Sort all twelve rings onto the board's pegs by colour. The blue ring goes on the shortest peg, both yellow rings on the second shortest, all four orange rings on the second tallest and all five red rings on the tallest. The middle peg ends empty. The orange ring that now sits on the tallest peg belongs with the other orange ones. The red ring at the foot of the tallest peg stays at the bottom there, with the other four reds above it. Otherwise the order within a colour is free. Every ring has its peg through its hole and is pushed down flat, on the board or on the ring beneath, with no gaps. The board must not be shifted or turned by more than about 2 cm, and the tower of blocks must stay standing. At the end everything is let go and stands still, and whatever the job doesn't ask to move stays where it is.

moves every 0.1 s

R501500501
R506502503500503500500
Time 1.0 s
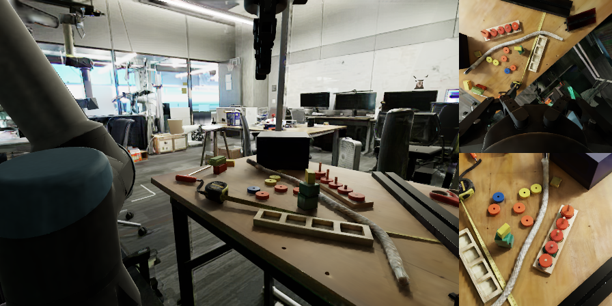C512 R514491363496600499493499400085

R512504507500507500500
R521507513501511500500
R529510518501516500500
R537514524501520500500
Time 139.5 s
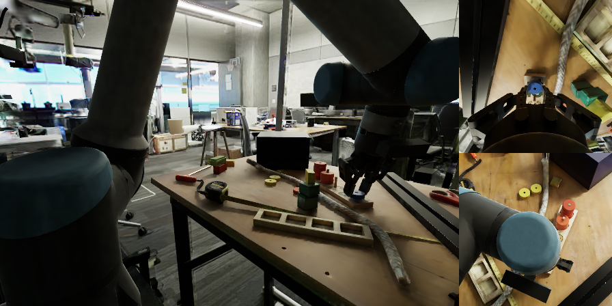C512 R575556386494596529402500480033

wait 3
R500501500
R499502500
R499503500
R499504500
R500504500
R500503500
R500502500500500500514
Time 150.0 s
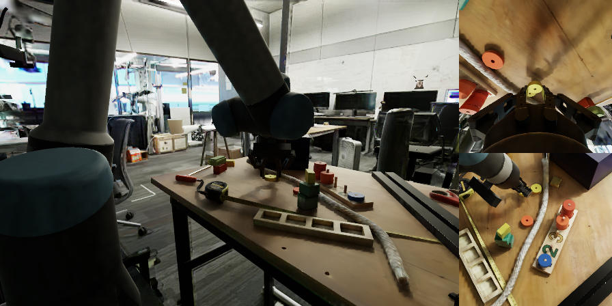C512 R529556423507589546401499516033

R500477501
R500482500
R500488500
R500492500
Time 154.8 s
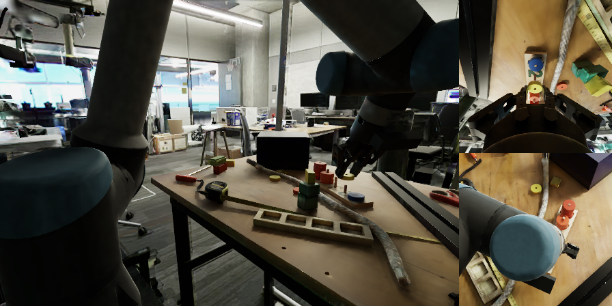C512 R574548395491588546402500480033

R498509500
R498508500
R498508500
R498506500
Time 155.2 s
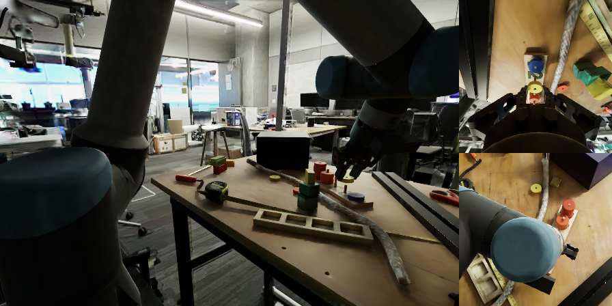C512 R574549395491588546402500480033

R499506500
R499506500
R499505500
R498505500
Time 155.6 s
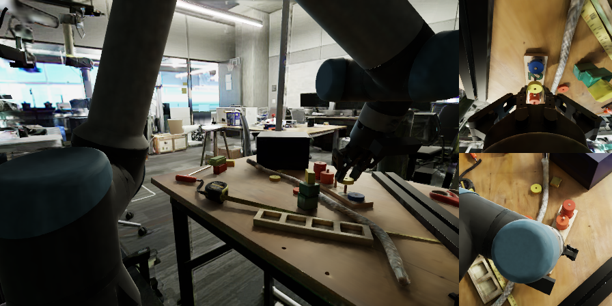C512 R574550395491588546402500480033

R498505500
R498505500
R498505500
R498505500
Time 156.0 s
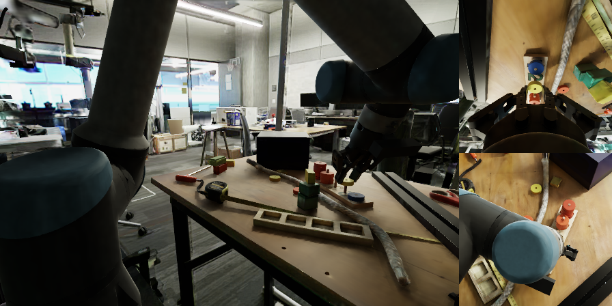C512 R574551395491588546402500480033

R498504500
R498504500
R499504500
R499504500
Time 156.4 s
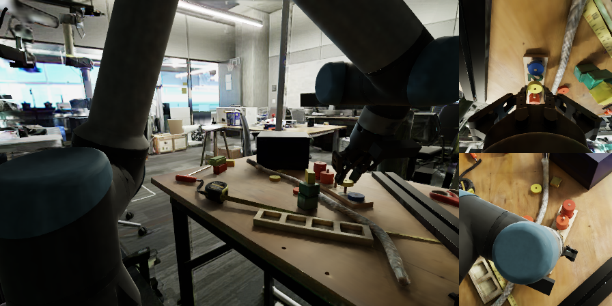C512 R574552395491588546402500480033

R499503500
R499503500
R499503500
R499503500
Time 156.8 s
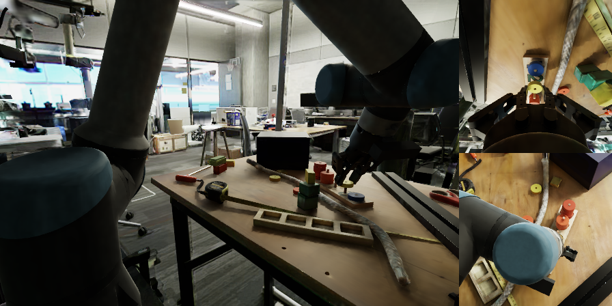C512 R573552395491588546402500480033

R500503500
R500502500
R500502500
hold
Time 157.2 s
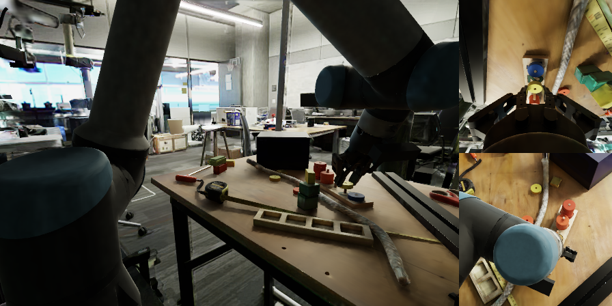C512 R573553395491588546402500480033

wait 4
R500503500
R500506500
R500508500
R500510500
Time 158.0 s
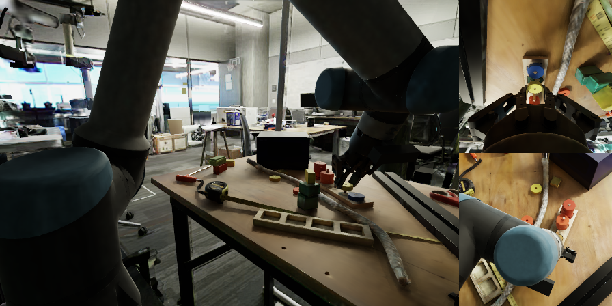C512 R573554395491588546402500480033

R500509500
R500508500
R500506500
R500505500
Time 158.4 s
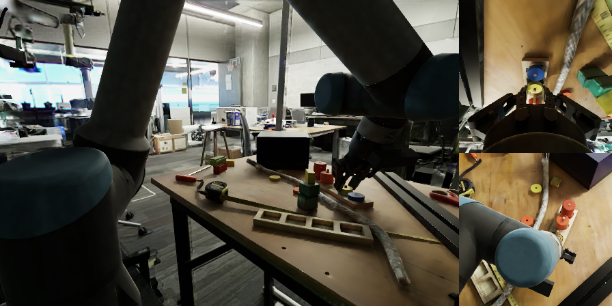C512 R573556395491588546402500480033

R500503500500500500514
R500502500500500500512
R500501500500500500512
R500501500500500500512
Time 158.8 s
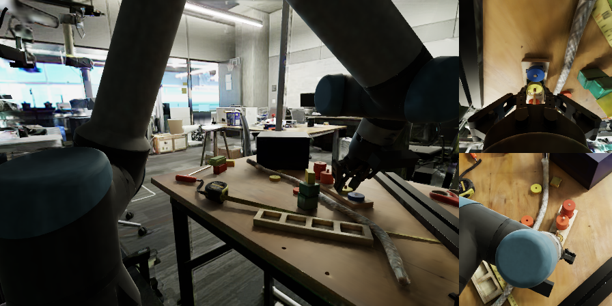C512 R573557395491588546402500480039

R500501500500500500512
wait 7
R500493500
R500487500
R500482500
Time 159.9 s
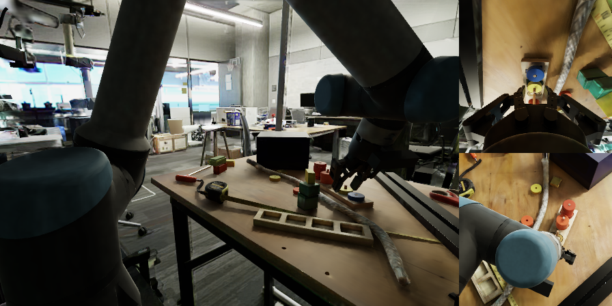C512 R573556395490588546402500480045

R501477500
R501474500
R501472501
R501471501
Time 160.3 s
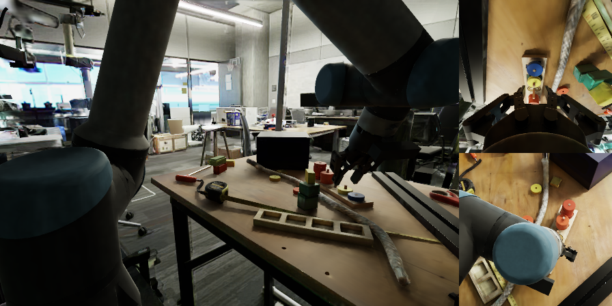C512 R573551395490588546402500480045

R502471501
R502471501
R502471500
R501471500
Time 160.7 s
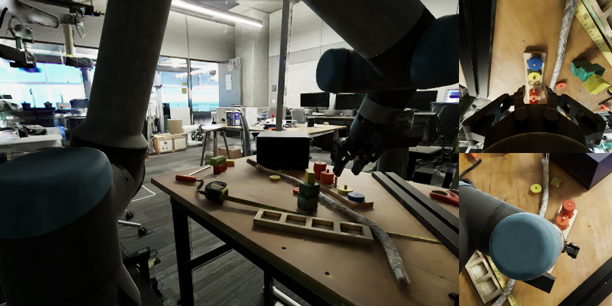C512 R573546395490588546402500480045

R501470500
R501476500
R501482501
R502488501
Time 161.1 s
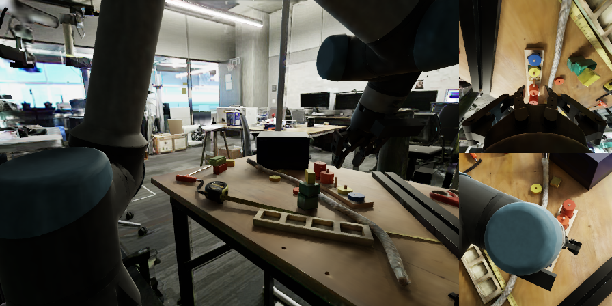C512 R573541395490588546402500480045

R502492501
R502494500
R501495500
R501496500
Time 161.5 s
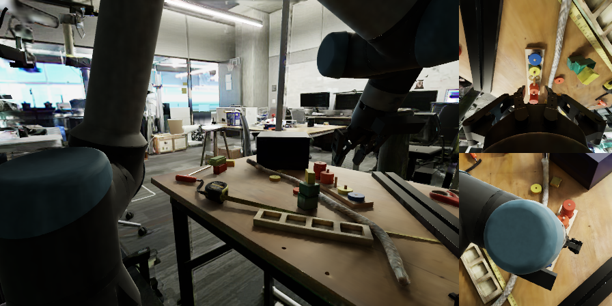C512 R573540395490588546402500480045

R501497500
hold
hold
hold
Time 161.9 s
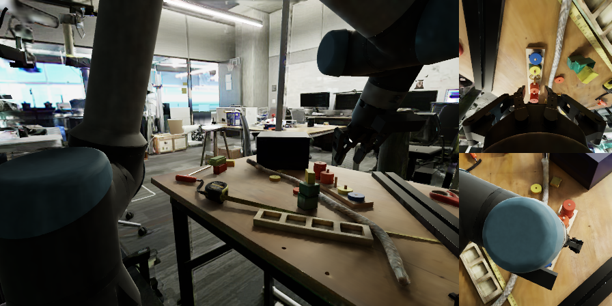C512 R574539395491588546402500480045

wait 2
R499495500
R499489500
R500483500
R500481500
R500484500
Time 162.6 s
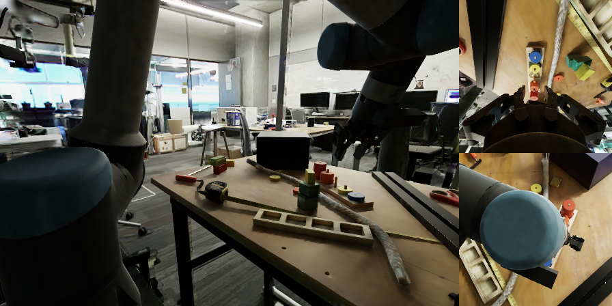C512 R573536395491588546402500480045

R500489500
R500494500
R500497500
hold
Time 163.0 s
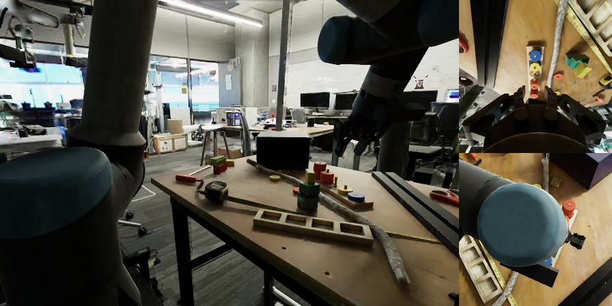C512 R573534395491588546402500480045

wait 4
R498501502500498500500
R494504508499492498500
R487508516497484496500
R479513526495473494500
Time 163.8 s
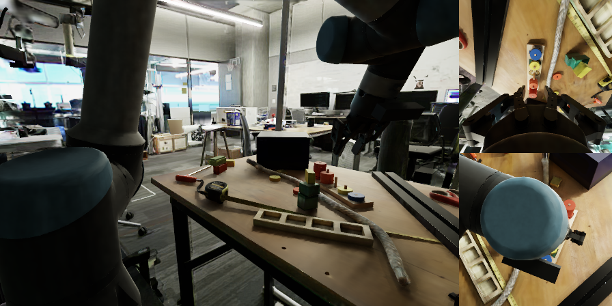C512 R572534397490589544403502474045

R470518536494463492500
R461523544493453491500
R454526550492445490500
R447528553492438490500
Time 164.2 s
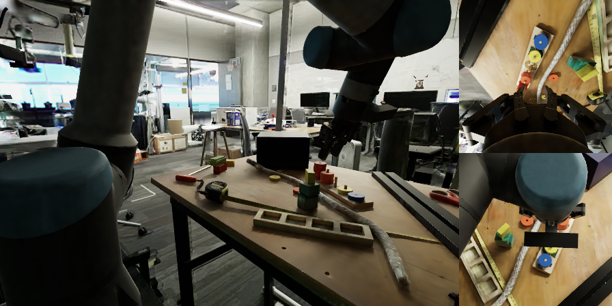C512 R564538407482592534419506441045

R442528554492433490500
R439528553492431491500
R438527550492430493500
R440525546493433494500
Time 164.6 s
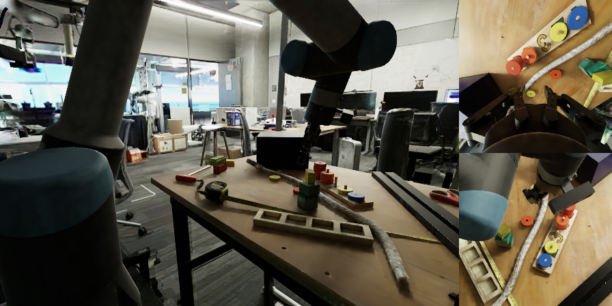C512 R550544420476596516464506407045

R443523541494437496500
R449520535495444498500
R457516528495454499500
R468512520496466500500
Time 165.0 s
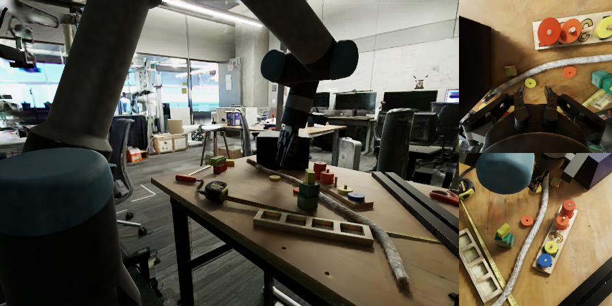C512 R538548429475597499511502401045

R479509513497478500500
R488506507498487500500
R494505504499493500500
R497504502499497500500
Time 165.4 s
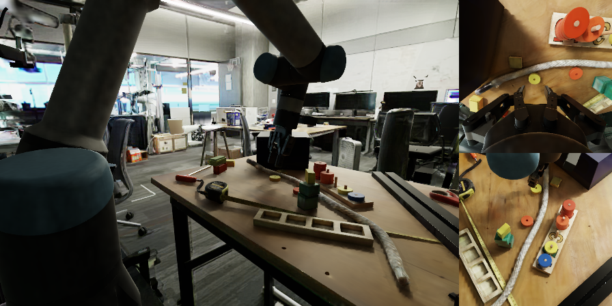C512 R534549431476597494525500403045

R498504501
R499504500
R499503500
R499502500
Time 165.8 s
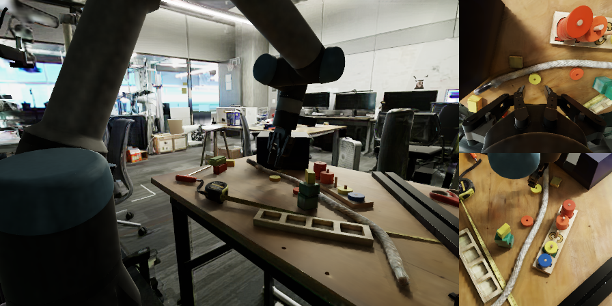C512 R534550431476597493526500403045

hold
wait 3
R501506500
R501512500
R501518500
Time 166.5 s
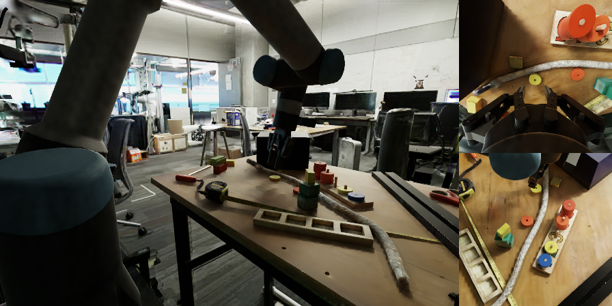C512 R534551431476597493526500403045

R500520500
R500521499
R500521499
R500519499
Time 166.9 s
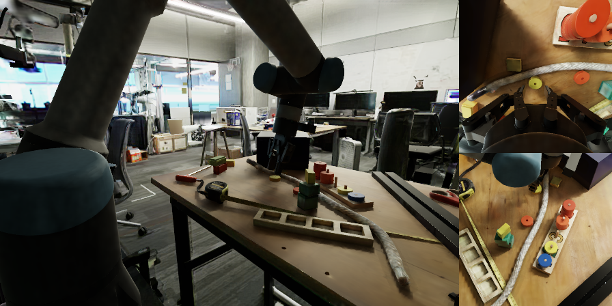C512 R534556432476597493526500403045

R500517499
R499514499
R499511499
R499508499
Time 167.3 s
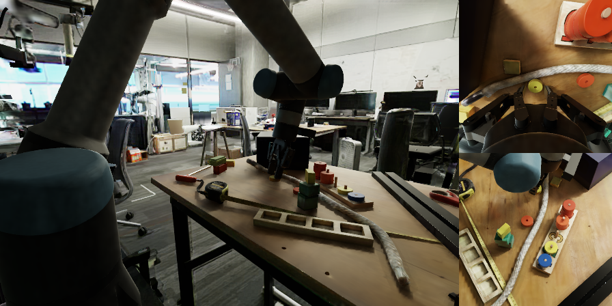C512 R534559432476597493526500403045

R499506499
R500504499
R500503499
R500503499
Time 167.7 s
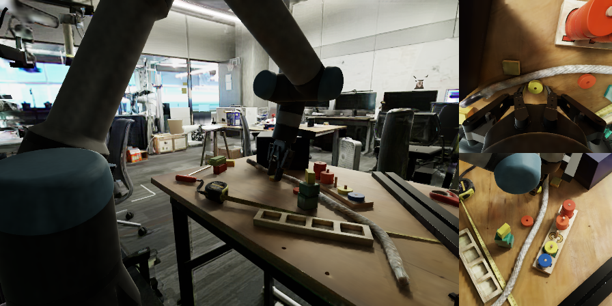C512 R534560432476597493526500403045

R499502499
R499502499
hold
hold
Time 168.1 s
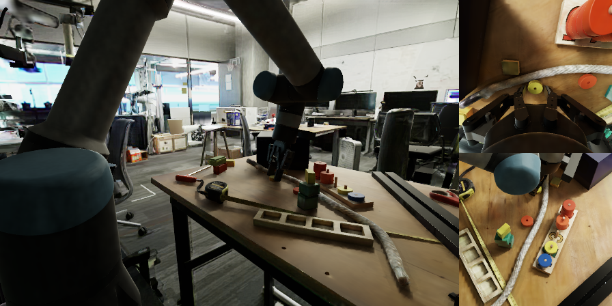C512 R534561431476597493526500403045

hold
R501500500501500500460
R501499500501500500460
R501499500501500500460
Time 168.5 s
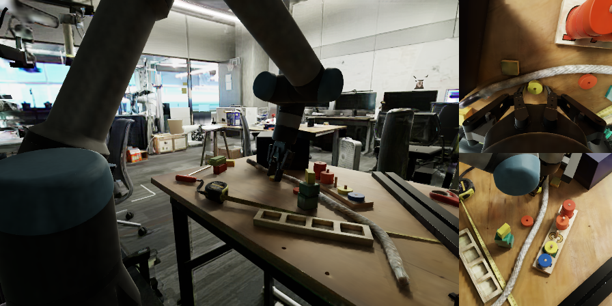C512 R534561431476597494526500403040

hold
R500499500500500500466
R500499500500500500467
R500499500500500500467
